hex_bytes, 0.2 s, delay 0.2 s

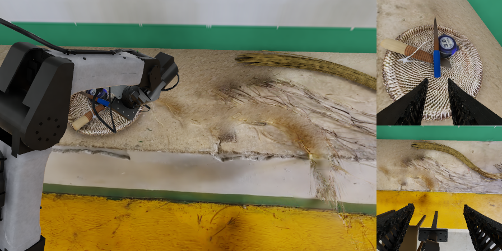R 368 302 295, 2 87 49, 100 1 -7, 94. L -216 575 491, -61 70 38, 39 -16 91, 38. Camera 622, -2 81 58, 100 3 0

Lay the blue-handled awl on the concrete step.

8008008008008008000007E47FD84981880A813983
